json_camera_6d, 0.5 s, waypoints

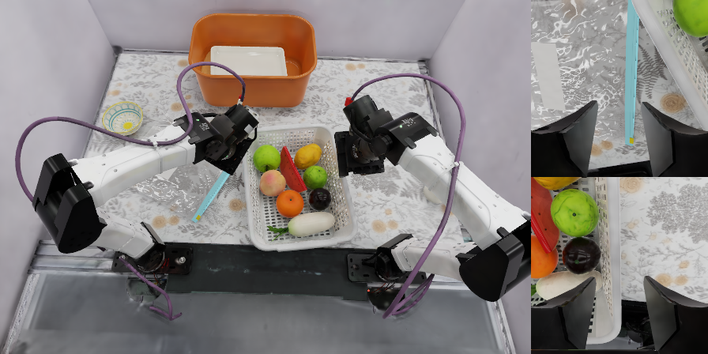R 214 -16 793, -6 7 100, 99 -9 6, 50. L -114 -47 831, 2 -8 100, 85 52 3, 46. Camera 853, 2 -46 -89
{"right": {"position": [0.214, -0.016, 0.793], "rotation": [-0.098, -0.993, 0.068, 0.994, -0.094, 0.063], "gripper": 0.050}, "left": {"position": [-0.114, -0.047, 0.831], "rotation": [0.519, -0.851, -0.078, 0.855, 0.518, 0.029], "gripper": 0.046}}

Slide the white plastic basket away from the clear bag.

{"right": {"position": [0.214, -0.016, 0.794], "rotation": [-0.099, -0.993, 0.057, 0.993, -0.095, 0.063], "gripper": 0.050}, "left": {"position": [-0.107, -0.043, 0.825], "rotation": [0.531, -0.847, -0.040, 0.848, 0.530, 0.019], "gripper": 0.046}}
